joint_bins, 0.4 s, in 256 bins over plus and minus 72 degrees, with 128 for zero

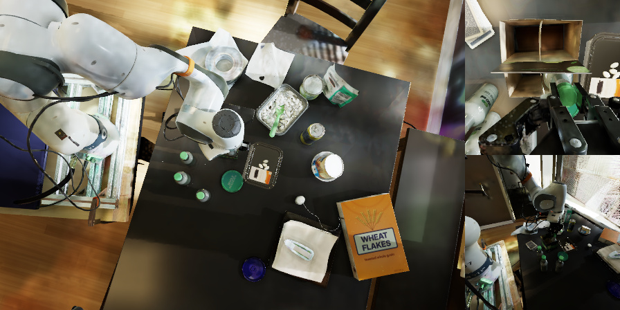R joints 53 15 -51 -140 24 148 82, 489 -3 160, 2 1 -100, 99 -14 1, 26. Camera 511 -173 1207, -1 13 -99, 100 8 0

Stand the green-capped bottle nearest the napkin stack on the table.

146 92 108 132 76 106 166 1
